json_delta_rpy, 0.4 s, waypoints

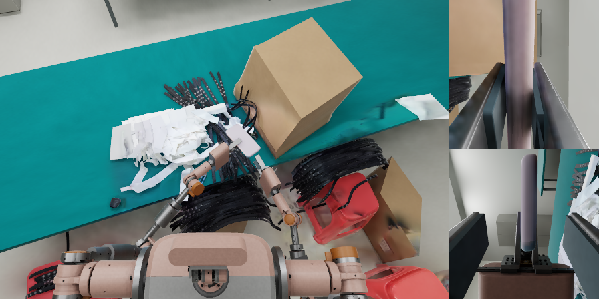R 491 -191 320, 92 40 -1, 0 -1 -100, 46. L 585 -109 316, 64 -76 0, 0 1 100, 12. Camera -37 -23 1419, 47 -2 -88, -1 -100 2

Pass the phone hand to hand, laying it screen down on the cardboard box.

{"right": {"position": {"x": 43.4, "y": 21.5, "z": 2.5}, "rotation": {"roll": 0.6, "pitch": 0.4, "yaw": -2.0}}, "left": {"position": {"x": 2.7, "y": 3.1, "z": 0.2}, "rotation": {"roll": -0.2, "pitch": 0.1, "yaw": 0.4}, "grip": 0.00}}
